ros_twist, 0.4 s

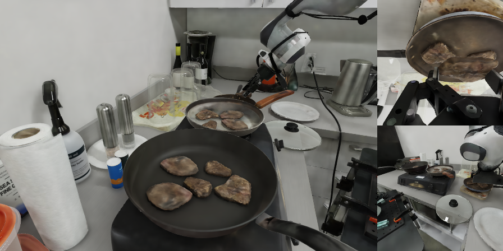R 688 -285 124, 54 26 -80, -45 89 -1, 74. Camera 257 649 481, 56 -68 -48, -77 -64 1

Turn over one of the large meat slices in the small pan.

twist: {linear: {x: 0.001, y: 0.002, z: 0.001}, angular: {x: 0.01, y: 0.00, z: 0.00}}
gripper: {position: 0.035}
